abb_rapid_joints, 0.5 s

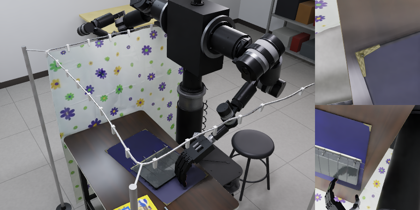R joints 126 -34 48 78 -88 135 151, 171 -556 351, -1 -2 -100, -66 75 -1, 117, tips -37 85 167, 69 210 227, 65 238 202, 64 257 169. L joints 120 105 81 96 119 17 89, 187 304 70, 9 -73 -68, -60 -58 55, 117, tips -31 -93 163, 53 -217 211, 49 -244 186, 45 -261 153. Camera 1128 1295 1386, -46 -68 -56, -83 56 0
T_ROB_R: MoveAbsJ [125.6,-33.5,48.5,78.2,-87.9,134.8,150.7], vmax, fine, tool0;
T_ROB_R: g_MoveTo 117.0;
T_ROB_R: Set_thumb [-37.1,84.6,166.9];
T_ROB_R: Set_index [68.7,210.4,226.9];
T_ROB_R: Set_middle [65.2,238.2,202.3];
T_ROB_R: Set_ring [64.0,256.9,169.5];
T_ROB_L: MoveAbsJ [119.7,105.3,81.1,95.6,118.6,16.9,88.9], vmax, fine, tool0;
T_ROB_L: g_MoveTo 116.9;
T_ROB_L: Set_thumb [-31.3,-92.8,163.4];
T_ROB_L: Set_index [52.8,-216.7,210.8];
T_ROB_L: Set_middle [48.8,-243.7,185.9];
T_ROB_L: Set_ring [44.8,-261.3,153.4];

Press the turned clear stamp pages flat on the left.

T_ROB_R: Set_thumb [-37.3,84.5,166.9];
T_ROB_R: Set_index [67.9,210.2,226.8];
T_ROB_R: Set_middle [66.0,238.5,202.4];
T_ROB_R: Set_ring [63.4,256.7,169.4];
T_ROB_L: MoveAbsJ [121.7,106.0,80.9,100.5,125.2,19.1,82.4], vmax, fine, tool0;
T_ROB_L: Set_thumb [-31.1,-93.0,163.1];
T_ROB_L: Set_index [52.6,-216.7,210.7];
T_ROB_L: Set_middle [48.5,-243.4,185.7];
T_ROB_L: Set_ring [44.2,-260.9,153.3];
